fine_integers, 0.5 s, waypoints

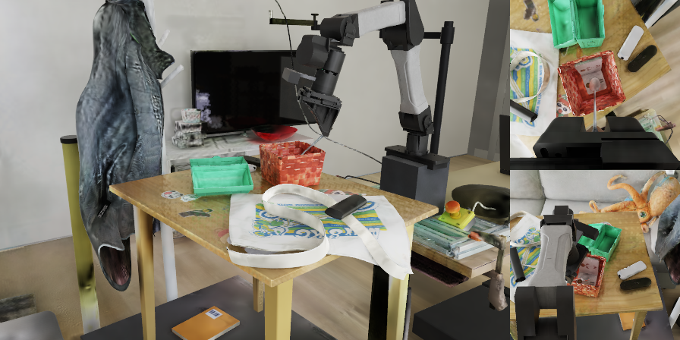R 386 33 129, 23 -14 -96, -43 -90 3, 6. Camera 1140 924 367, -50 -82 -28, -85 52 0
38596,3313,12860,29560,-6714,3952,580

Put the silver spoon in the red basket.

39057,3572,11739,29887,-6568,4112,0
